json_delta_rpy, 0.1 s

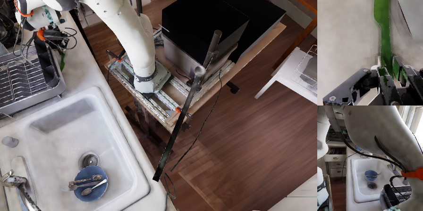R 226 -484 15, 17 17 -97, 74 -67 2, 19. Camera 358 475 918, -30 -31 -90, -72 70 0

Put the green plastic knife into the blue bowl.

{"arm": {"position": {"x": -8.5, "y": 8.2, "z": 5.7}, "rotation": {"roll": 0.1, "pitch": -0.2, "yaw": 0.7}, "grip": 0.00}}
